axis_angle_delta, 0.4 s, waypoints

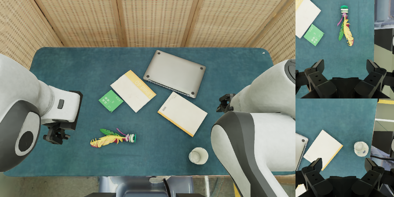R 346 -247 297, 1 -1 -100, -100 -5 -1, 85. L 344 242 315, 2 0 -100, -100 7 -2, 85. Camera 211 0 851, 37 0 -93, 1 -100 1

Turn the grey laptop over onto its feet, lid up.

right position: 11.5 -0.7 -8.1; rotation: 0.29 -0.06 0.95 18.8
left position: 12.4 -8.5 -6.6; rotation: -0.18 0.08 -0.98 29.0
